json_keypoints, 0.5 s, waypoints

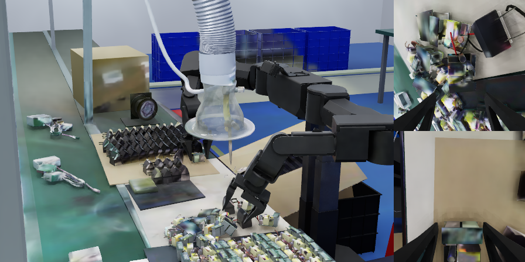R 296 -159 21, -1 39 -92, 100 2 -1, 58. L 378 421 66, 42 -25 -87, -76 42 -49, 63. Camera 902 1748 728, -29 -91 -29, -95 30 0
{"right": {"points": [297.7, -205.4, 131.3, 256.9, -159.7, 20.9, 335.1, -158.2, 20.4]}, "left": {"points": [327.2, 450.5, 171.1, 346.1, 438.6, 46.0, 409.7, 403.3, 86.7]}}

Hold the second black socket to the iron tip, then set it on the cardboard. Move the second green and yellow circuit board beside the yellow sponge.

{"right": {"points": [297.0, -204.3, 182.3, 260.2, -158.8, 70.3, 339.0, -152.1, 75.2]}, "left": {"points": [327.2, 450.4, 171.1, 345.5, 438.9, 45.6, 410.4, 402.9, 87.3]}}
